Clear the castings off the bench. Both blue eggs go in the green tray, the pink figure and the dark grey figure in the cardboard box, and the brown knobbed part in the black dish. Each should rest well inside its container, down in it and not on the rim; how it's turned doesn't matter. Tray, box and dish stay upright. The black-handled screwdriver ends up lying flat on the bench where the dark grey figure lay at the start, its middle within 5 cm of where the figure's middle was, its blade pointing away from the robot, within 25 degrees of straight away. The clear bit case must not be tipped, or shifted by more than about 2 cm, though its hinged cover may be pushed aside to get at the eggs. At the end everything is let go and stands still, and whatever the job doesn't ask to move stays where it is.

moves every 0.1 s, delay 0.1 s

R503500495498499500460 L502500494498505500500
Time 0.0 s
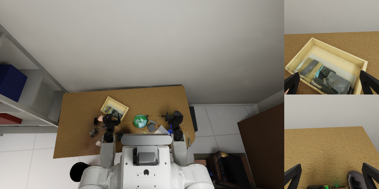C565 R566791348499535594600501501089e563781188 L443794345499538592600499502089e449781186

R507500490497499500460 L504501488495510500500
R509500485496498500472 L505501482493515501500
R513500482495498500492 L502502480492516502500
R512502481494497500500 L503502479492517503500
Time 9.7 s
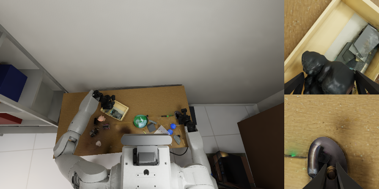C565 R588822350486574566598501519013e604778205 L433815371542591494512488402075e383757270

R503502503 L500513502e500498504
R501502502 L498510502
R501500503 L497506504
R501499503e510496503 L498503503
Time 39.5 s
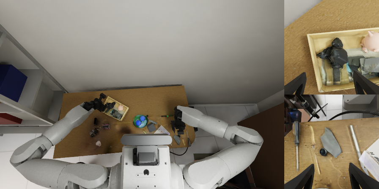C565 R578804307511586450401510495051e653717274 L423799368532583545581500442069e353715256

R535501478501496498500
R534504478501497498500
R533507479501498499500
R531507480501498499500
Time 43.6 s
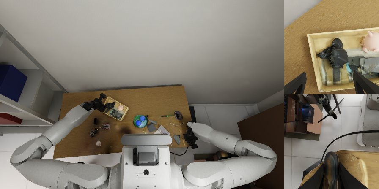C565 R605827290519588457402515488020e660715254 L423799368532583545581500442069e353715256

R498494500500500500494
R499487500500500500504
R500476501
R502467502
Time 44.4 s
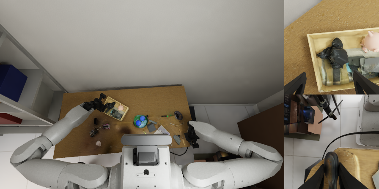C565 R604818290518588457402514488020e662710252 L423799368532583545581500442069e353715256

R502499500
hold
R498485500
R493471500
R480471501501501501500
R473478505
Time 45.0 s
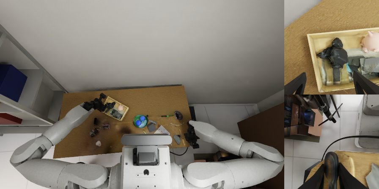C565 R601810288519588456402515488020e662709252 L423799368532583545581500442069e353715256

R470484504
R463490503500500501500
R461494504
R462496505501501501500
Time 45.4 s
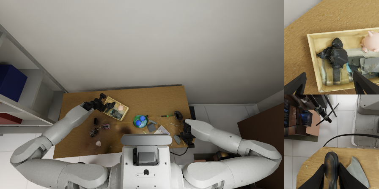C565 R589806289519588456402516489020e660712257 L423799368532583545581500442069e353715256

R460497504
R461498504
R462499503
R460499502
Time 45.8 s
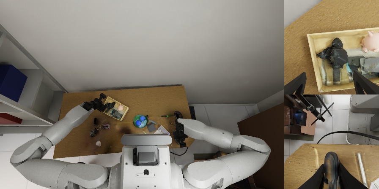C565 R574806290517588456402515491020e655720266 L423799368532583545581500442069e353715256

R461499502500500500500
R462499503
R461499503
R462499503500501501500
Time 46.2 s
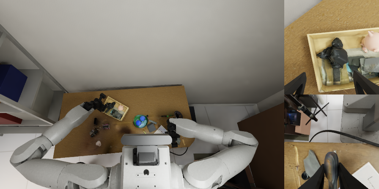C565 R560806290518588456402515491020e647727276 L423799368532583545581500442069e353715256

R463499503e478512529
R463499503e476511531
R461498507
R461497506
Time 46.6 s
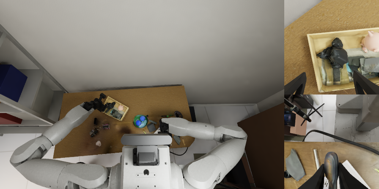C565 R546806290516588456401514492020e638733286 L423799368532583545581500442069e353715256

R461498503501501500500
R462499503
R463499503e471508527
R462499502e469506528
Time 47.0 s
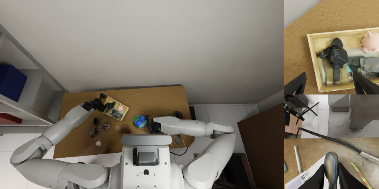C565 R531806290516588456401515493020e627739295 L423799368532583545581500442069e353715256

R461498504
R462498505500501501500
R462498502
R462499502e466505523
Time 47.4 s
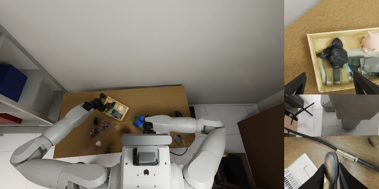C565 R517806291515588456401514494020e615742304 L423799368532583545581500442069e353715256

R462499501e465502523
R461497503501500500500
R460497504
R463498502
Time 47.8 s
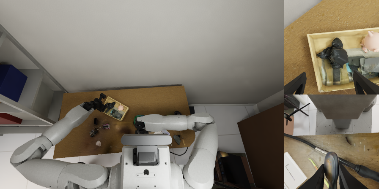C565 R503806292515588456401515495020e602745310 L423799368532583545581500442069e353715256

R462498501500501500500
R462499501e464499516
R463500501e464496517
R462499503
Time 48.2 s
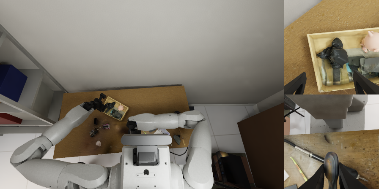C565 R489807291515588455401515496020e588746315 L423799368532583545581500442069e353715256

R461500504501501501500
R462501502
R463505500
R463509499
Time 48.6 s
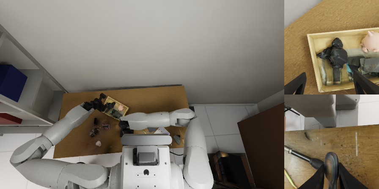C565 R475807293515589456401515497020e574747318 L423799368532583545581500442069e353715256

R464511498500501500500e464503502
R468517498e468505499
R474521499
R479521501
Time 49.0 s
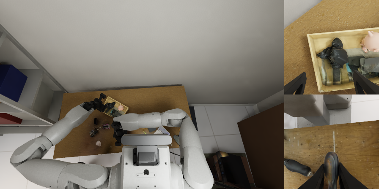C565 R462814293514589456401514498020e563749317 L423799368532583545581500442069e353715256

R485515499
R493514498499501500500
R496514499
R498515500
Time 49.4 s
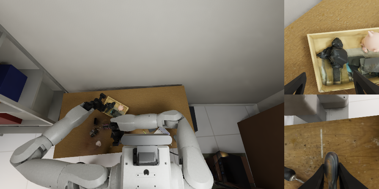C565 R458820293513588455401514499020e558752315 L423799368532583545581500442069e353715256

R498512499e497511490
R497509498e497512490
R497506496
R498506498
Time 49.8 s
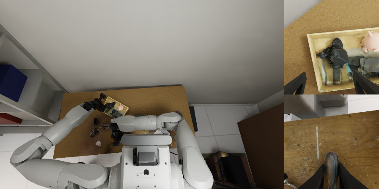C565 R458824293513588455401514499020e557755313 L423799368532583545581500442069e353715256

R499506500
R499507500
R499506500
R499504499500500500515e499507493
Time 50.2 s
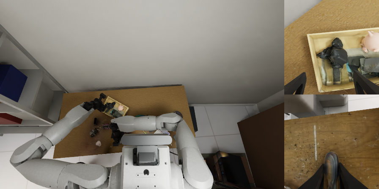C565 R458826293513588455401514499020e557756312 L423799368532583545581500442069e353715256

R499502499500500500515e500506494
R500501497499500500511
hold
hold
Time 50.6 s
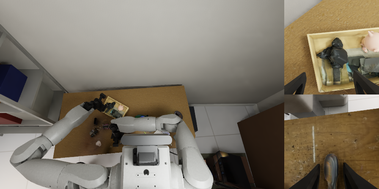C565 R457827293513588455401514499034e557757311 L423799368532583545581500442069e353715256

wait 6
R500490500
R500480500
R499470504
R499464511
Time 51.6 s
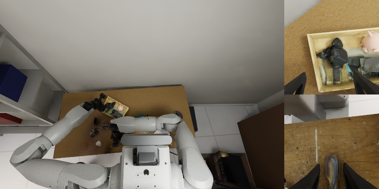C565 R457821292514588455401514498034e557756312 L423799368532583545581500442069e353715256

R500465519
R501467521
R501471523e501472522
R500473524e501468524
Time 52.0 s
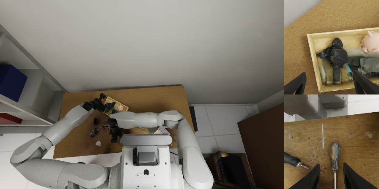C565 R457808299513588454401514498034e557750317 L423799368532583545581500442069e353715256

R500482520
R499491510
hold
R501503496
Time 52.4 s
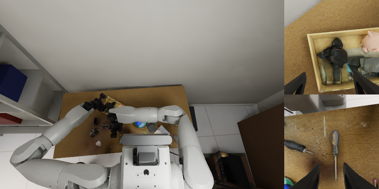C565 R457803305513589456401514499034e557743322 L423799368532583545581500442069e353715256

R500501497
hold
hold
hold
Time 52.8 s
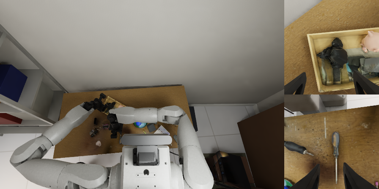C565 R457803304513589456401514499034e557744322 L423799368532583545581500442069e353715256

hold
hold
hold
hold
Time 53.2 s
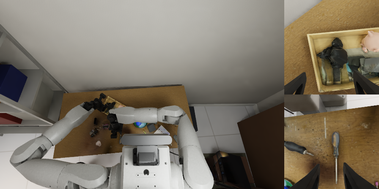C565 R457803304513589456401514499034e557744322 L423799368532583545581500442069e353715256

hold
hold
hold
hold
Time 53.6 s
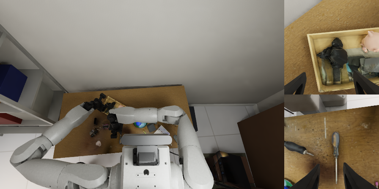C565 R457803304513589456401514499034e557744322 L423799368532583545581500442069e353715256

hold
hold
